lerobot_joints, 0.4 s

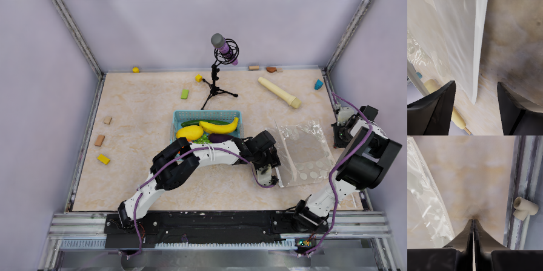R joints -35 102 61 -25 -10 -35, 312 -514 21, 41 -8 -91, 0 -100 9, 0. L joints -64 131 96 -15 9 101, 269 -227 36, 13 -64 -76, -16 74 -65, 51. Camera -159 13 964, 48 3 -87, 0 -100 -3
{"right_j1.pos": -35.5, "right_j2.pos": 102.3, "right_j3.pos": 61.2, "right_j4.pos": -24.9, "right_j5.pos": -9.8, "right_j6.pos": -34.8, "right_grip.pos": 0, "left_j1.pos": -64.4, "left_j2.pos": 131.4, "left_j3.pos": 96.2, "left_j4.pos": -14.7, "left_j5.pos": 9.0, "left_j6.pos": 101.1, "left_grip.pos": 59}

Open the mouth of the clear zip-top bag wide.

{"right_j1.pos": -34.1, "right_j2.pos": 99.8, "right_j3.pos": 59.7, "right_j4.pos": -23.6, "right_j5.pos": -6.2, "right_j6.pos": -35.1, "right_grip.pos": 0, "left_j1.pos": -64.1, "left_j2.pos": 132.5, "left_j3.pos": 98.3, "left_j4.pos": -15.9, "left_j5.pos": 10.2, "left_j6.pos": 101.9, "left_grip.pos": 58}
